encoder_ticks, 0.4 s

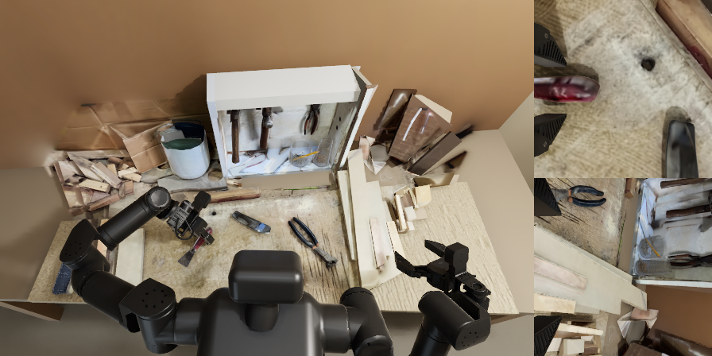R joints 25 -21 -76 -153 -1 74 95, 269 -453 236, 76 31 -57, 37 -93 -2, 108. L joints -66 65 -70 -107 132 76 55, 368 251 23, 7 -4 -100, -50 -87 0, 57. Camera -119 -9 1181, 56 1 -83, 3 -100 1
2333,1812,1184,311,2042,2895,3128,108,1294,2787,1251,833,3549,2915,2674,57

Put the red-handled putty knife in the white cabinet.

2333,1812,1184,311,2042,2895,3128,108,1310,2782,1256,837,3526,2907,2660,7
